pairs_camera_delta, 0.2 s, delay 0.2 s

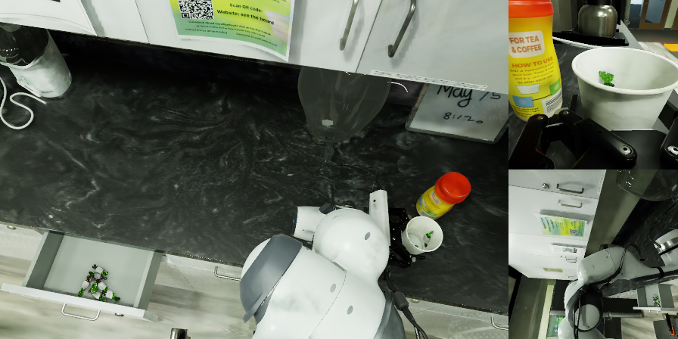R 433 183 996, 97 16 16, -8 89 -44, 88. Camera 1026, 1 -44 -90

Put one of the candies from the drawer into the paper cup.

position x=+2 y=-3 z=-5 rotation rx=+0.1 ry=-0.2 rz=+0.1
